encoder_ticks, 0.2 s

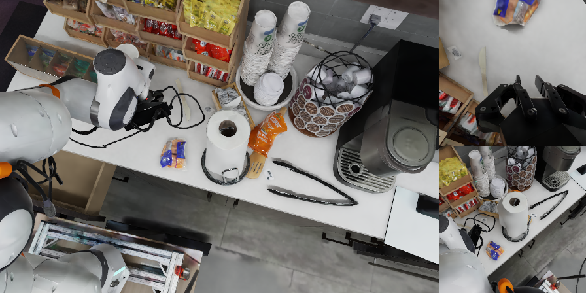R joints 0 9 -2 -139 4 154 -40, 514 -14 287, 9 1 -100, -57 82 -4, 37. Camera 199 -334 1177, 27 6 -96, 23 -97 0
2046,2150,2031,463,2089,3803,1591,37

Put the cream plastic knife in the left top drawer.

1972,2257,2038,611,2179,3767,1474,36
